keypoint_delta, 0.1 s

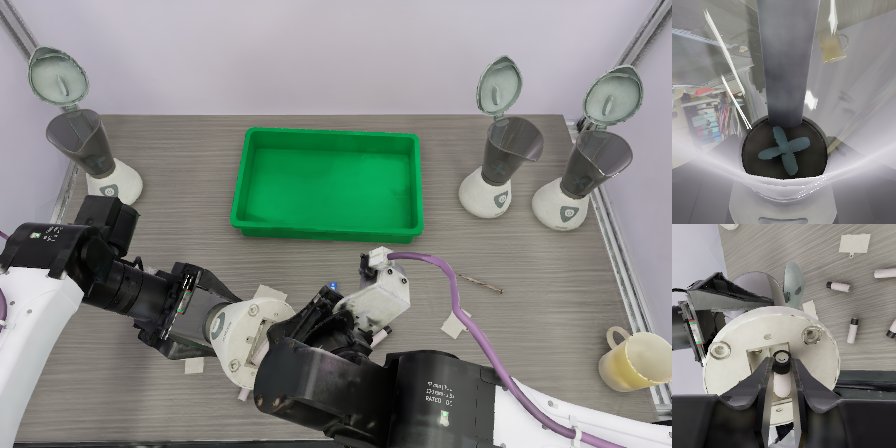R -58 544 169, -36 58 73, 72 67 -17, 13. L -141 611 199, 70 71 -5, 34 -27 90, 61. Camera 850, 0 86 50, 100 -1 0

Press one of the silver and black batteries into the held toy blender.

R499514502487532462469512468 L500498502491506465519485539
